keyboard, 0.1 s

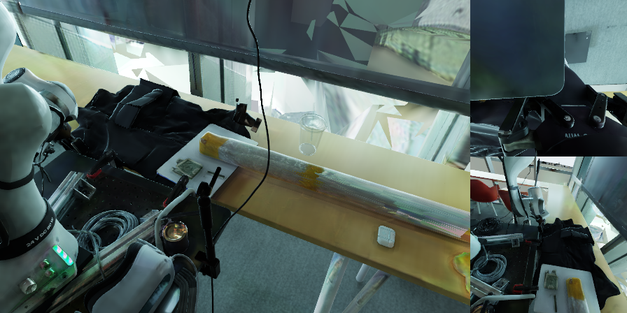R -536 761 854, 12 97 20, -87 0 50, 82. Camera 745, 0 67 74, 100 0 0

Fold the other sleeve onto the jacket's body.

> x40
